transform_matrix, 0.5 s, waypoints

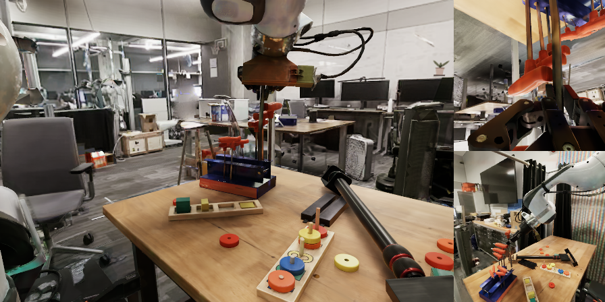R 601 185 265, 48 59 -65, -74 67 6, 11. Camera 65 -308 277, 63 75 -21, 76 -65 -2
matrix: -0.465 -0.742 0.483 0.601 -0.451 0.668 0.592 0.185 -0.762 0.057 -0.645 0.265; gripper: 0.011

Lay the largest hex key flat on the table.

matrix: -0.473 -0.745 0.471 0.596 -0.449 0.664 0.599 0.186 -0.758 0.072 -0.648 0.272; gripper: 0.000
